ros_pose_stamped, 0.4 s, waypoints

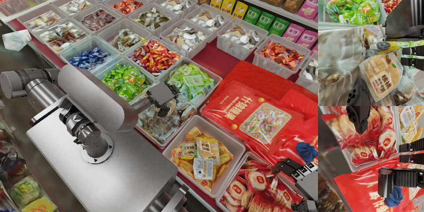R 400 -477 250, -2 0 -100, -80 -60 2, 102, tips -59 -38 150, -92 -154 147, -69 -175 144, -6 -90 65. L 412 157 167, -11 8 -99, 94 34 -7, 118, tips -61 51 145, -90 184 128, -68 210 123, -11 105 33. Camera -22 -199 1009, 40 37 -84, 67 -74 0
right_pose: {position: {x: 0.3996, y: -0.4769, z: 0.2501}, orientation: {x: 0.896, y: -0.444, z: -0.007, w: 0.005}}
right_gripper: {position: 0.1025}
right_thumb: {thumb_x: -0.0591, thumb_y: -0.0382, thumb_z: 0.1497}
right_index: {index_x: -0.0920, index_y: -0.1540, index_z: 0.1473}
right_middle: {middle_x: -0.0688, middle_y: -0.1755, middle_z: 0.1443}
right_ring: {ring_x: -0.0056, ring_y: -0.0903, ring_z: 0.0646}
left_pose: {position: {x: 0.4117, y: 0.1573, z: 0.1665}, orientation: {x: -0.574, y: -0.816, z: -0.002, w: 0.067}}
left_gripper: {position: 0.1184}
left_thumb: {thumb_x: -0.0606, thumb_y: 0.0515, thumb_z: 0.1455}
left_index: {index_x: -0.0896, index_y: 0.1836, index_z: 0.1284}
left_middle: {middle_x: -0.0681, middle_y: 0.2101, middle_z: 0.1234}
left_ring: {ring_x: -0.0109, ring_y: 0.1046, ring_z: 0.0328}

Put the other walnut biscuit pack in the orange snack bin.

right_pose: {position: {x: 0.3982, y: -0.4748, z: 0.2496}, orientation: {x: 0.897, y: -0.442, z: -0.003, w: 0.005}}
right_gripper: {position: 0.1047}
right_thumb: {thumb_x: -0.0591, thumb_y: -0.0389, thumb_z: 0.1495}
right_index: {index_x: -0.0918, index_y: -0.1537, index_z: 0.1473}
right_middle: {middle_x: -0.0688, middle_y: -0.1754, middle_z: 0.1443}
right_ring: {ring_x: -0.0056, ring_y: -0.0904, ring_z: 0.0647}
left_pose: {position: {x: 0.4152, y: 0.1574, z: 0.1638}, orientation: {x: -0.577, y: -0.814, z: -0.003, w: 0.071}}
left_gripper: {position: 0.1230}
left_thumb: {thumb_x: -0.0606, thumb_y: 0.0508, thumb_z: 0.1456}
left_index: {index_x: -0.0900, index_y: 0.1842, index_z: 0.1282}
left_middle: {middle_x: -0.0679, middle_y: 0.2099, middle_z: 0.1235}
left_ring: {ring_x: -0.0107, ring_y: 0.1046, ring_z: 0.0332}
